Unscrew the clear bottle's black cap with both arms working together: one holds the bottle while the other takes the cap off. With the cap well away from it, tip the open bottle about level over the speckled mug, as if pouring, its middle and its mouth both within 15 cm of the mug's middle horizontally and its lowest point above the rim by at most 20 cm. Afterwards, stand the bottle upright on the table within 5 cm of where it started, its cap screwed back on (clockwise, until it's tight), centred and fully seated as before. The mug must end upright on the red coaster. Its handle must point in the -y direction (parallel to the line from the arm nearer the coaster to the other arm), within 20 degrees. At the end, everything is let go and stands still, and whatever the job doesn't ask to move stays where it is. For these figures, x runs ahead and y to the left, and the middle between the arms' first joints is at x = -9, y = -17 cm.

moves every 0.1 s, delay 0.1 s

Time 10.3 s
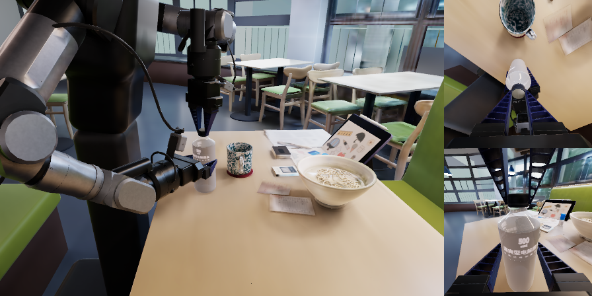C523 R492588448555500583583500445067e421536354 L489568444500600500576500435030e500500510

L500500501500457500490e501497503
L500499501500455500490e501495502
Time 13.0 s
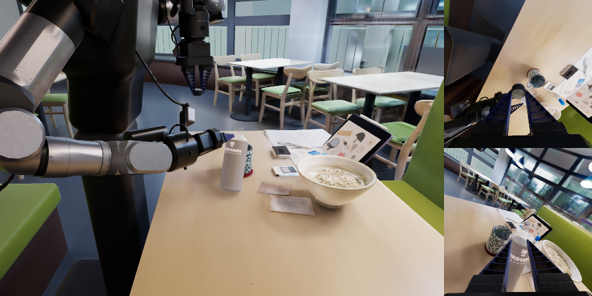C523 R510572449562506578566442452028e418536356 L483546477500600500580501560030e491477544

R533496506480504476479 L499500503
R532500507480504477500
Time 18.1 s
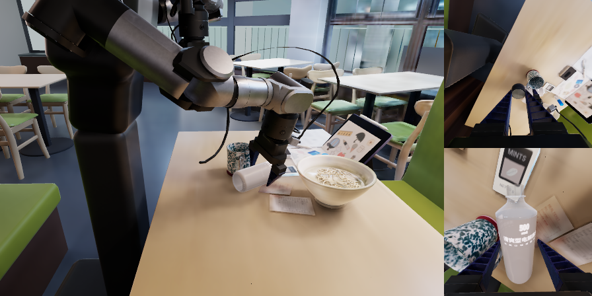C523 R532608450485596524552528419082e493522404 L483546479500600500580500560030e490476546

R499503502e503496499
Re503496498
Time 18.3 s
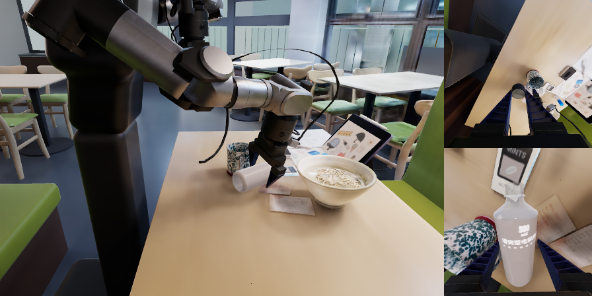C523 R531609451485596524551528419082e493522405 L483546479500600500580500560030e490476546

R502500497
hold
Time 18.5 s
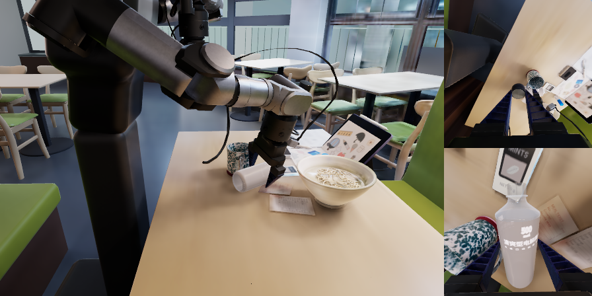C523 R531609451485596524552528419082e494521404 L483546479500600500580500560030e490476546

hold
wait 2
R500500500500500500460
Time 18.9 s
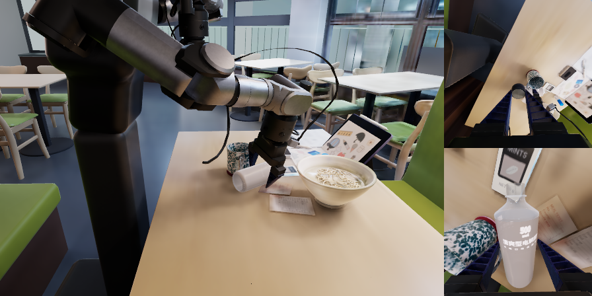C523 R532609451485596524552528419082e494521404 L483546479500600500580500560030e490476546

R500500500500500500460
R501500499499500500460
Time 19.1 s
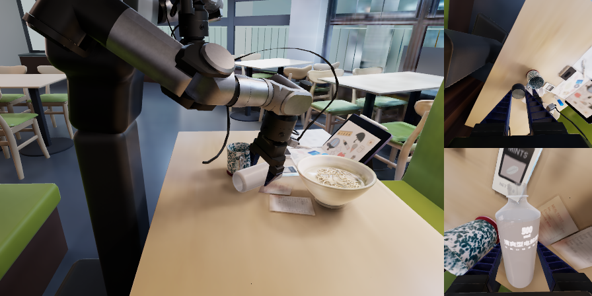C523 R532609451485596524552528419068e494521404 L483546479500600500580500560030e490476546

R501500499500500500460
R500500500500500500460
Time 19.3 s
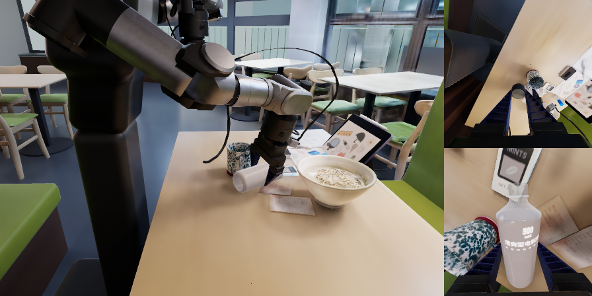C523 R532609451485596523552527419067e494521404 L483546479500600500580500560030e490476546

R499500500500500500460
hold
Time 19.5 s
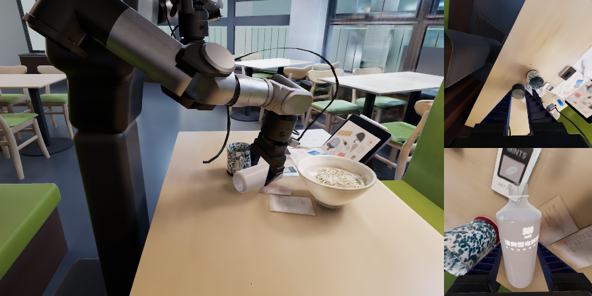C523 R532609451485596523552527419067e494521404 L483546479500600500580500560030e490476546

hold
hold
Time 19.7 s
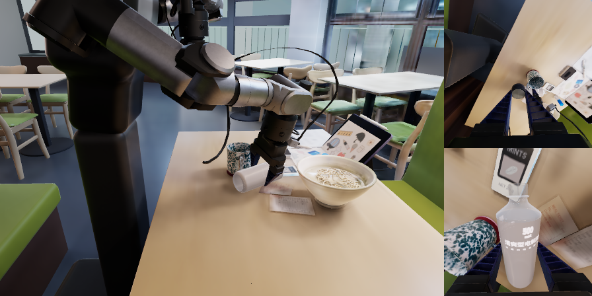C523 R532609451485596523552527419067e494521404 L483546479500600500580500560030e490476546

hold
R501496499
R501492498
R504486497
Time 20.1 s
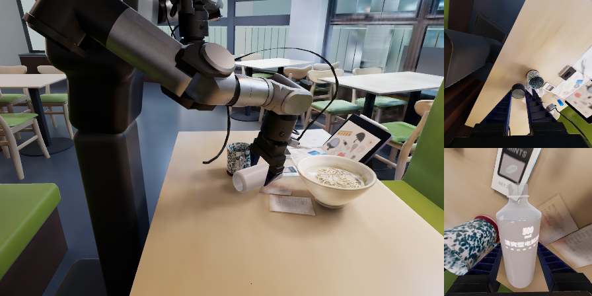C523 R532609450485596523552527419067e494521404 L483546479500600500580500560030e490476546

R504482497
R505482497
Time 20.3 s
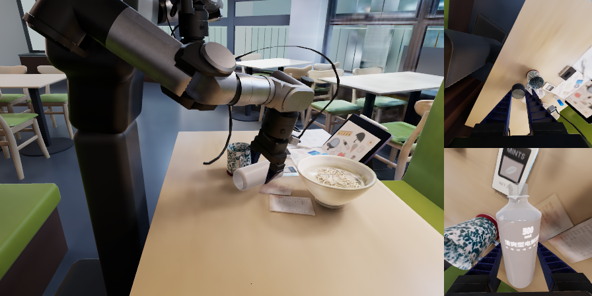C523 R532606449485596523552527419067e494521402 L483546479500600500580500560030e490476546

R505483499
R504490500
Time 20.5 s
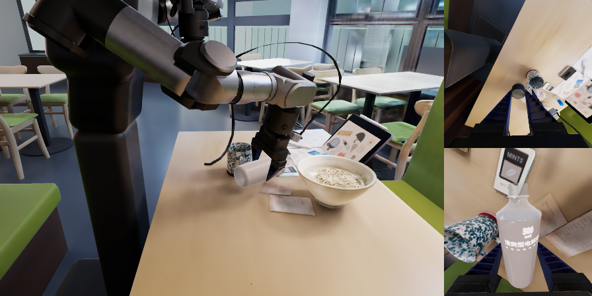C523 R532603448485596523552527419067e495520400 L483546479500600500580500560030e490476546

R503496501
R501498502
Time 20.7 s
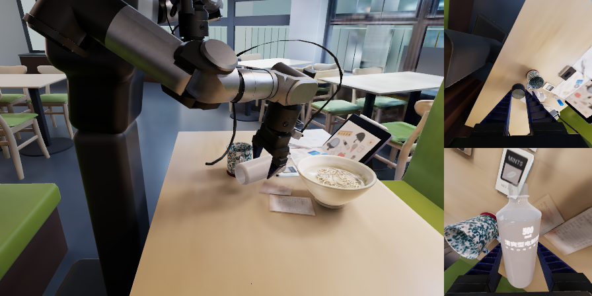C523 R533601448485596523552527419067e495519399 L483546479500600500580500560030e490476546

R501498502
R502498501
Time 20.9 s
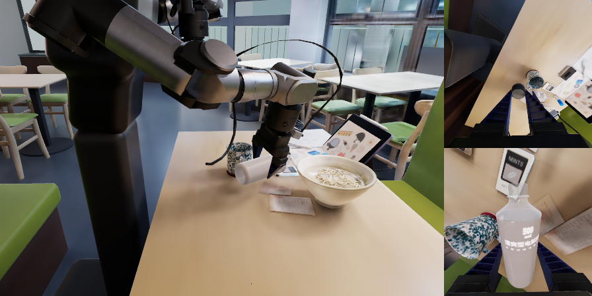C523 R533601448485596523552527419067e495519399 L483546479500600500580500560030e490476546

hold
hold
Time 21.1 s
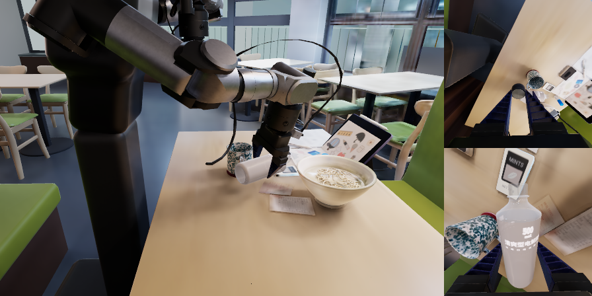C523 R533601448485596523552527419067e495519400 L483546479500600500580500560030e490476546

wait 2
R499488499503500495490 L501500509
R498475498506500491490 L501500519
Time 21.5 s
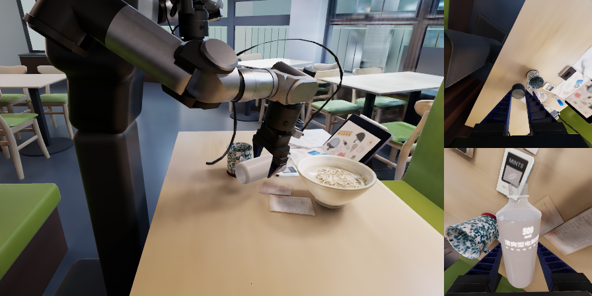C523 R533600448487596524552527419067e495520397 L483546479500600500580500560030e489476547

R494463498509499487490 L501500529
R492455500511498484490 L501500534
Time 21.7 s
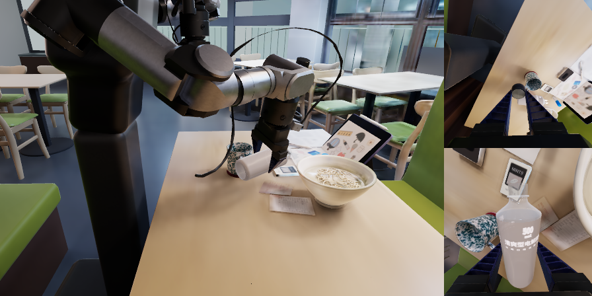C523 R533594447494596528553527420066e493522388 L484546484500600500580500559030e485475552

R477461503512496486490 L502501537
R463470507512494489490 L502501537
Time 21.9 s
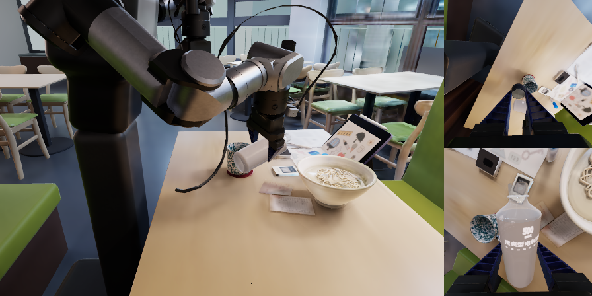C523 R530583447506592538558528424066e487524375 L484546494500600500581500559030e475473561

R453482509510493494490 L501500531
R452489510509493497490 L500500524
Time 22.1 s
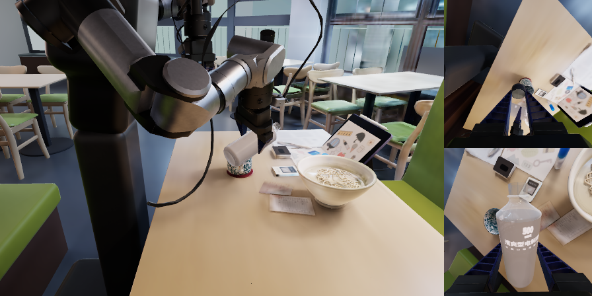C523 R523579448508590544562529427066e483526369 L485546499500600500581500559030e469472565

R450493511506493502490 L500501517
R450495510503492507490 L500501513
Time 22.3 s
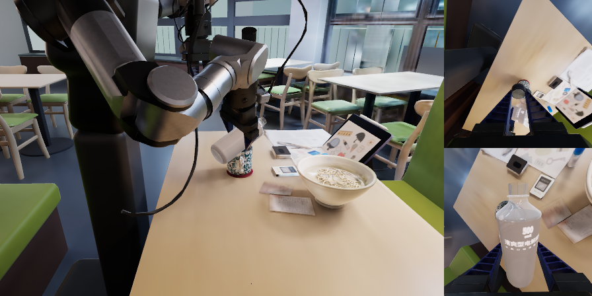C523 R510577451505587549566534433066e478528365 L485546505500600500580500560030e462470568

R463498507498492513490e506503513 L500500506
R476501504493494517490e520496522
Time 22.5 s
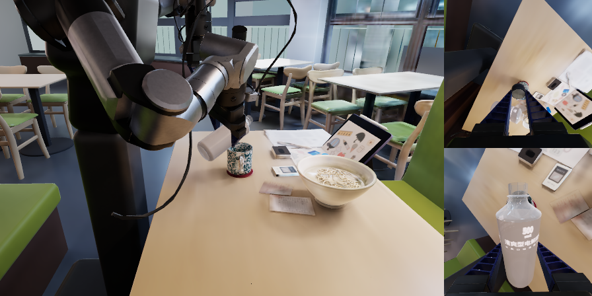C523 R501577452494587548567540437066e479529367 L485546506500600500580500560030e460469569

R488500504491496517490
R490501502491496518490
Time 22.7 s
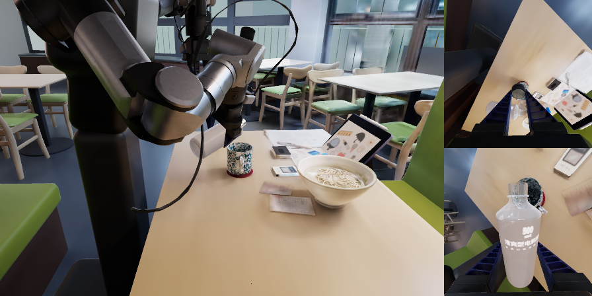C523 R498576452481589542564544436066e483527372 L485546506500600500580500560030e460469569

R491502502492497515490
R493502502493497512490e520482515
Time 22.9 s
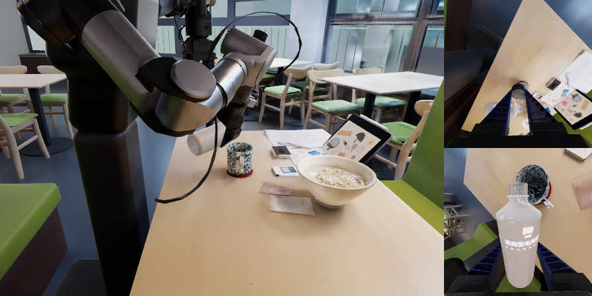C523 R496576452470588536560547435066e487525377 L485546506500600500580500560030e460469569

R494501502495498509490e517480508
R500503499496499505490
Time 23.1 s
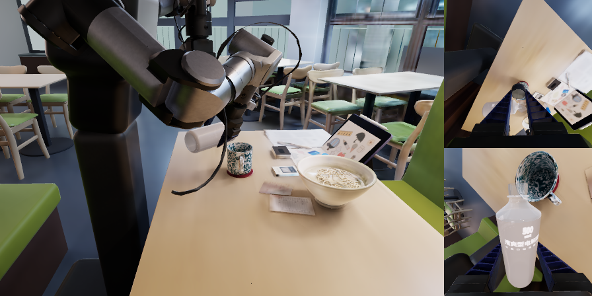C523 R494576453464587534558549435066e490523379 L485546506500600500580500560030e460469569

R498502499498499503490
R498501500
